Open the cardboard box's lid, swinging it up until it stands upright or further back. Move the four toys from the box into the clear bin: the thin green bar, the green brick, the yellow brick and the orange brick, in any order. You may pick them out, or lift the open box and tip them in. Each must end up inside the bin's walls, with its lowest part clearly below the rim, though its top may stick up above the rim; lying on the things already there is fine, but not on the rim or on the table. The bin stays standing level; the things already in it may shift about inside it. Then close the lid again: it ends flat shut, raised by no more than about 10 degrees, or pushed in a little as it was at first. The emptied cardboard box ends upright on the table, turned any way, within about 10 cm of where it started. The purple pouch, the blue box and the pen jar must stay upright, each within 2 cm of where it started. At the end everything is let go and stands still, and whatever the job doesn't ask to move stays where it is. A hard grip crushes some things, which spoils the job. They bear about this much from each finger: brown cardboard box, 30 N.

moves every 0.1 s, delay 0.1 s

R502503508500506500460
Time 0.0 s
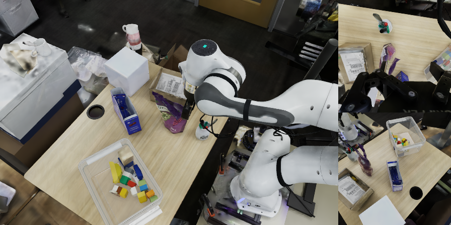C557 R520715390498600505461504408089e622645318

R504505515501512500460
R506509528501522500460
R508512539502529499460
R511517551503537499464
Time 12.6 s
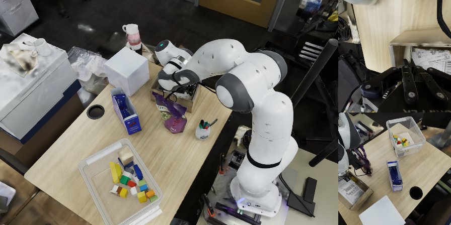C557 R527770452539592498419536546007e558645369

R502500501501500497500
hold
hold
R502500501
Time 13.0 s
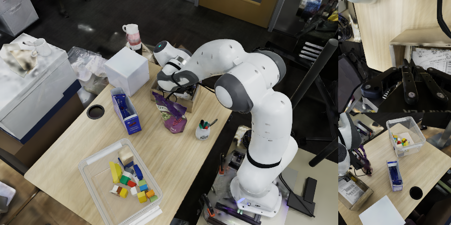C557 R527770452541591498419537546007e557645369

R502499501
hold
hold
hold
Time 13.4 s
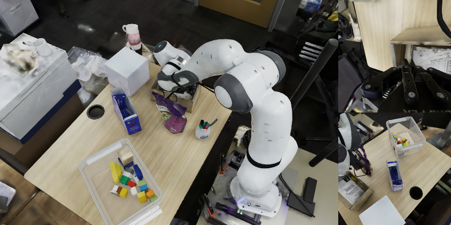C557 R528770452542591498420538546007e557645370

hold
hold
R500500499494492495500
R500500499487485490500
R499495500482486493500
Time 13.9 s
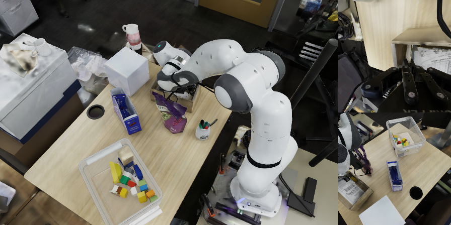C557 R528769452543590498420539545007e557645369

R498492501480490498500
R498489502478494503500
R498486502477497506500
R498485503476498508500
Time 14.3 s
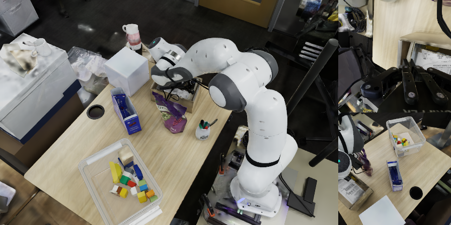C557 R529766451550586487419552527007e553648373

R497485504477498509500
R496487504477498509500
R495488504477498509500
R495488505477498509500
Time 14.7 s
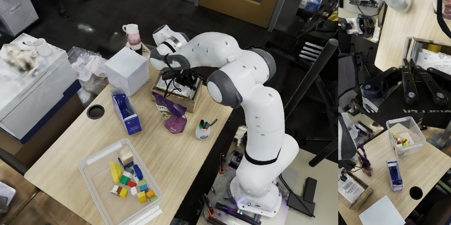C557 R531760451546583469416552516007e553652378

R495488507477498509500
R495489509477498509500
R494489510477498510500
R494490512477498510500
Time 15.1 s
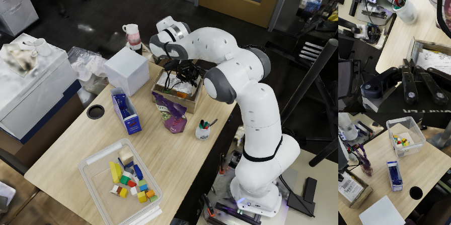C557 R532754452543577453414550504007e552658386

R494490513477498511500
R495491515480497512500
R495491516484495512500
R496491517488494513500
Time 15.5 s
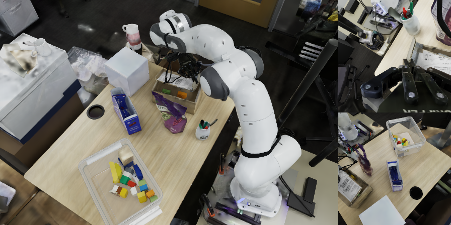C557 R533750454540568439411545492007e551667395

R496491517490493514500
R495494513493495512509
R495497509496497509509
R495500506497499507507
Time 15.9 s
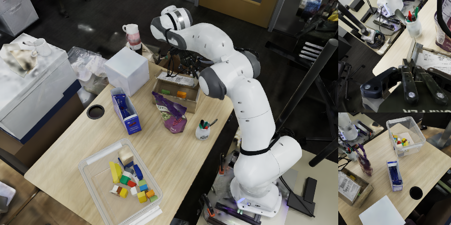C557 R533747457539566435409538483009e551673399

R495502504498500506500
R496503503498500506500
R496504503498500506500
R497503502498500505500
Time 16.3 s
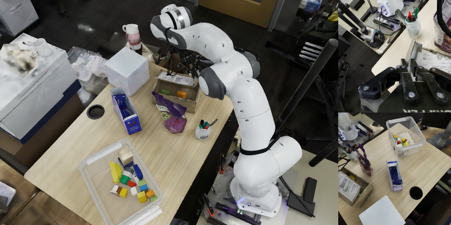C557 R532746458538566435408535482016e552674400

R498502502499501503500
hold
hold
R498497501502502500500
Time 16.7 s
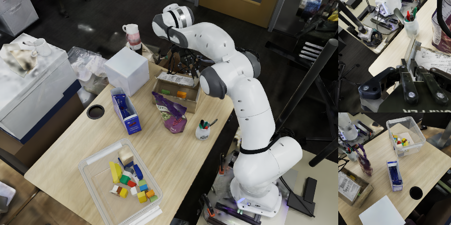C557 R532747459535566434407532482016e552675401

R497494502505504499500
R495491505509507499500
R494487507513510499500
R492486507517507502500
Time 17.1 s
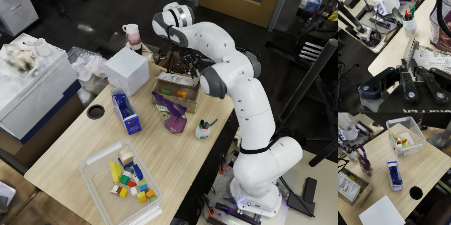C557 R531746460533569435406531485016e553674401

R492485504518503504500
R491488496518493508500
R491492489517485510500
R491497483517475513500
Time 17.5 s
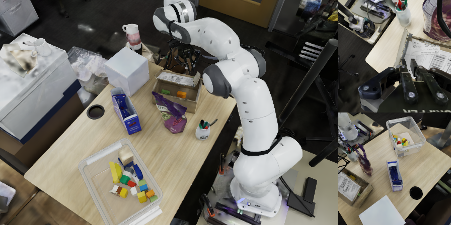C557 R526743465527581448404526490016e554666395

R495500480516468513500
R498501478516464514540
R500502477516462514540
R502502477517461515540
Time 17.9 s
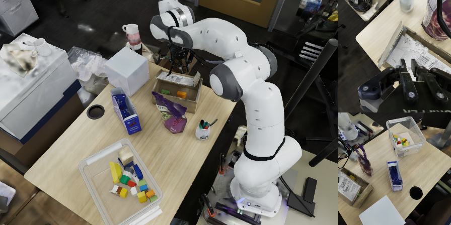C557 R519742465525592469407513465023e558653383

R503503476517461515533
R503503476517461515524
R503503476517461515515
R502502477517461515506
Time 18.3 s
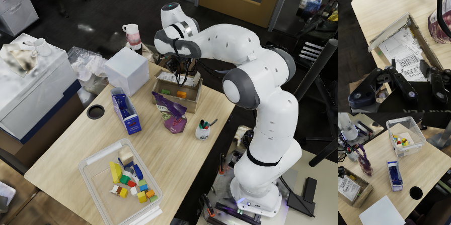C557 R514743463515599492425506434057e564643369

R500502477517462516500
R499502477516464516500
R499502477515466516500
R502502479513472513500
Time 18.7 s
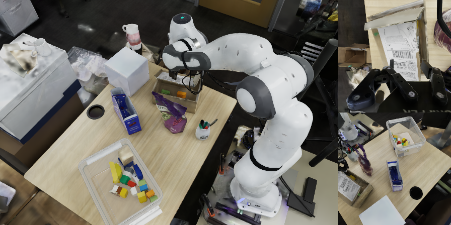C557 R510743461498599510454508412060e570637358

R505501482511477510500
R508501486508486506500
R509500488505492503500
R509500490504496502500
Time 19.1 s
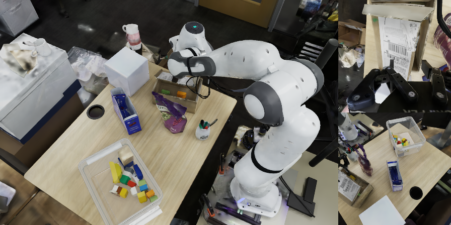C557 R508743458485598516473511405060e573635352

R508500491503497501500
R507500491503498501500
R507500492
R507500491
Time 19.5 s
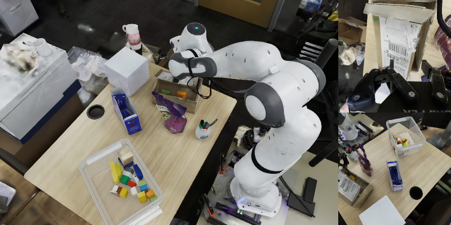C557 R509743458484597517475513404060e574635351

R505501492
R503501494
R501501497
hold
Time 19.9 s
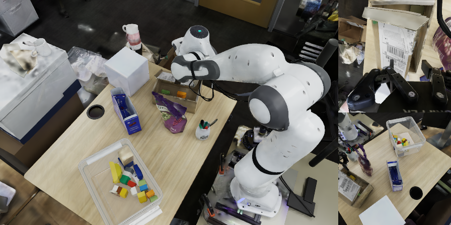C557 R510743456483597519475514404060e575635349

R499501502
R499501503
R499501503
R498501503
R498501502
R498501502
R498501502
R498501502
R498502502503500500491
R498503502507500499491
R499505500513501497493
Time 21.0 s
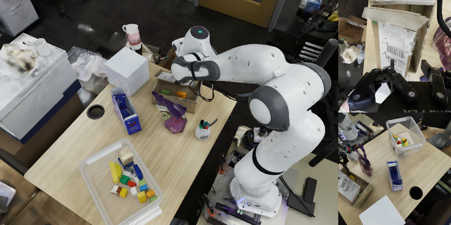C557 R510743456483597519475515404059e576634348

R501508497517501496500
R501509493520502495500
R503508490522503496500
R505507490523503496500
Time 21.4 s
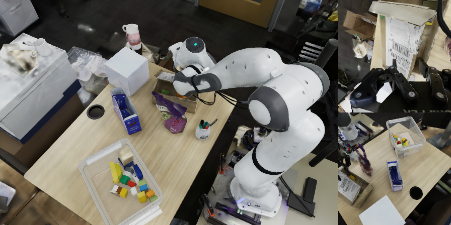C557 R508745458486592537478533408051e575635348

R507504491519504498500
R508503492516503499500
R507506498515503499500
R506510503514503499500
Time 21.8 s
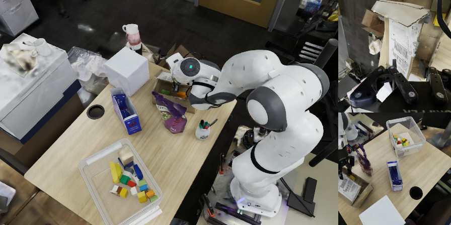C557 R508748457490584554479551417051e574635348

R503513509510503500500
R500514515506503501500
R499513518504503501500
R499511519503503500500
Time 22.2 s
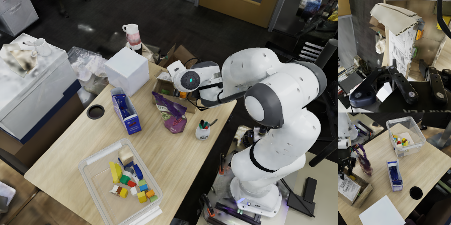C557 R509752456490579561479558421051e573635351

R499508516502503500500
R499506514502503500500
R500505513503502500500
R501505512503502500500
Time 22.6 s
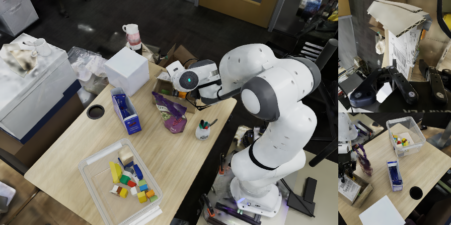C557 R508755459491579561478558422051e572636356

R502505512503502500500
R502504512502502500500
R502501510502502500500
R503499509502503500500
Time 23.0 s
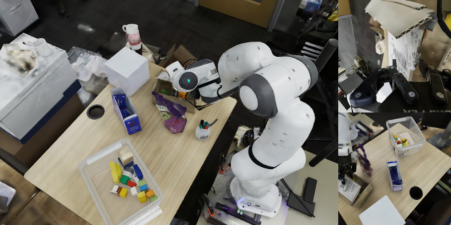C557 R508758461490579561479558422051e572637360

R503498507503502500500
R504497506503502500500
R504497506503502500500
R504497506503502500500
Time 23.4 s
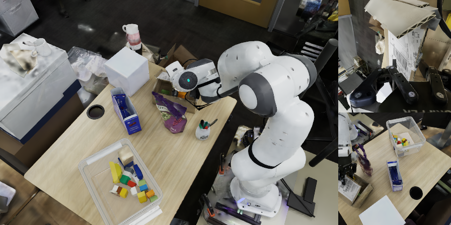C557 R508758462490578561478558422051e572638361

R503498505
R501498503
hold
hold
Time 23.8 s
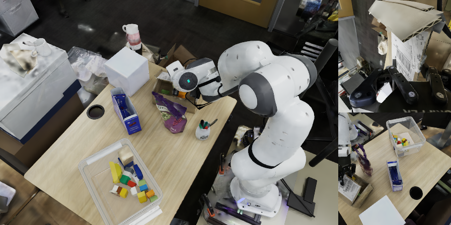C557 R508757463491577563477560423051e572638361

hold
hold
hold
R501498502499500500484
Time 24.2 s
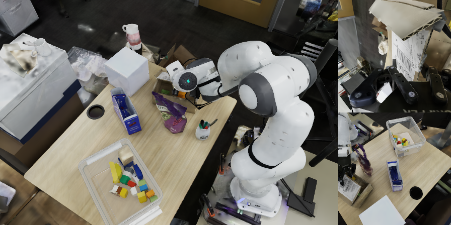C557 R508757463491577563477560424051e572638361

R502495504499500500484
R502489506499500500479
R503484507499500500489
R503480509499499499486
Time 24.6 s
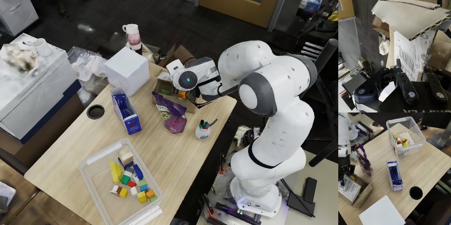C557 R509756465492577563476560424032e572638360

R504477510500498499492
R505476512500498499488
R507476513500498500495
R505481509494498501490
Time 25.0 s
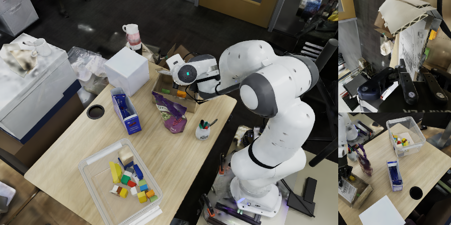C557 R509751469493577563476560424018e572637360

R505485505492498503494
R503488501489497503495
R504491498489497504500
R506491499488497504500
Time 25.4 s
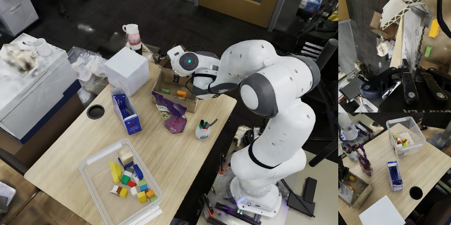C557 R509748472491582556473553419010e573637359

R506491497488497504500
R507488500485497505500
R509487502481497505500
R508483507477497506500
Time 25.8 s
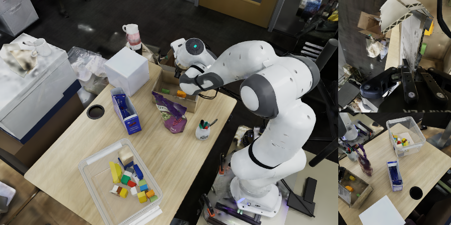C557 R511747473486589543470538412010e573637359

R506482512475496507500
R504483517475496509500
R503487523475496510500
R503492527475497511500
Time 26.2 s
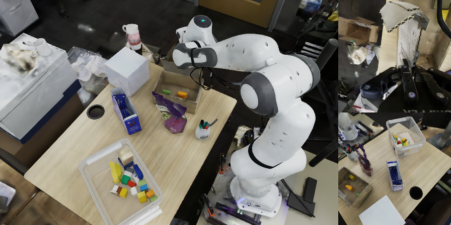C557 R514742474481596519469512406010e573638361

R501495528476497511500
R499497528479497510500
R497498525482497510500
R494499519488497508500
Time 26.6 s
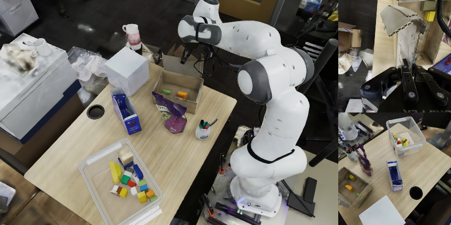C557 R517740479475597498468490406010e574642372

R494499516490497508500
R494498513491497507500
R495496513491497507500
R496496514491497507500
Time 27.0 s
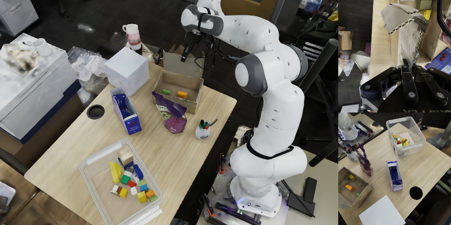C557 R517740483471594484469475408010e575648383

R496496515491498508500
R496497513493498507500
R495498510495498506500
R494498507498498505500
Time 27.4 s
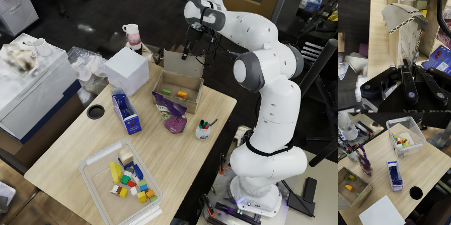C557 R518740485469592477470467410010e576652388

R493497504499499505500
R493496502500499504500
R494496501500499504500
R496497501500498503500
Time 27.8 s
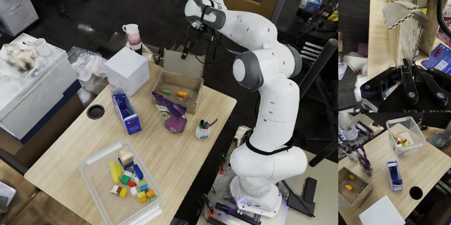C557 R517740487467591475471465411010e576654391

R497499501
R498500501
R498501500
hold
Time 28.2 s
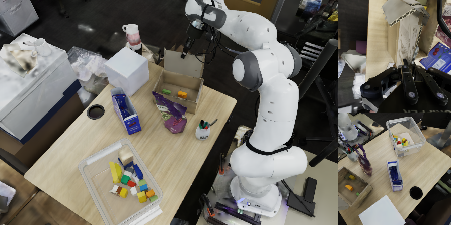C557 R517739487465590474473464411010e576654391

hold
hold
hold
R501493501500500500526
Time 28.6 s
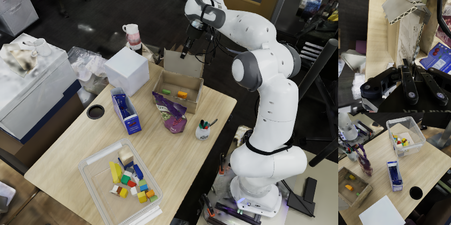C557 R516739487465590474473464411010e575654391

R501486502500500500526
R502475503500500500524
R502466504500501500514
R501460497502500499505
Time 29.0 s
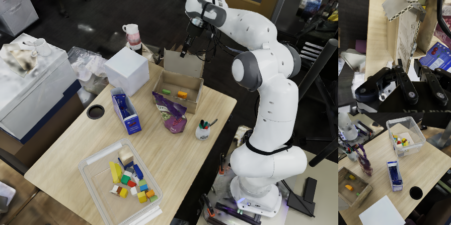C557 R516737487465590474474464410030e575654391

R501457489504500498500
R499465471508500497500
R498473456511500497500
R498496438515500498500
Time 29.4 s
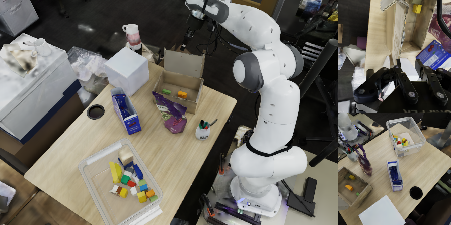C557 R516724486465591477476468408036e575650386

R499516426518501498500
R503539420519503500500
R508555417519504501500
R513568419517505501500
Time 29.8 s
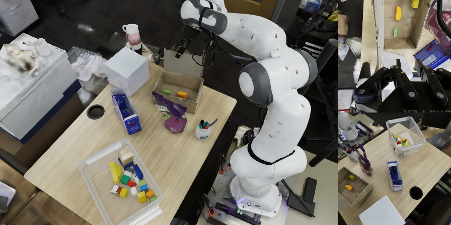C557 R509725472462592492477482404036e575640367

R516575423516506501500
R516572434514506500500
R515567444512505499500
R514555458509503498500
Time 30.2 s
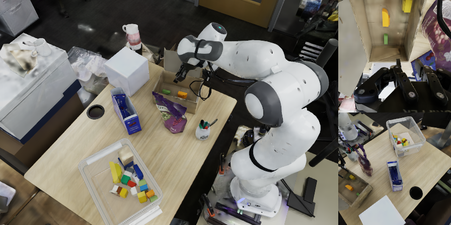C557 R508746453457590505473492404036e574635351

R513545470507502498500
R512527483505501497500
R510514492504501497500
R508506497504501498500
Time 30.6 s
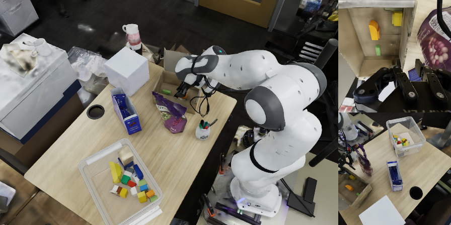C557 R510759444458590509472496404036e573635349

R507503498504501498500
R507504497503501498500
R507504496503500498500
R506503495
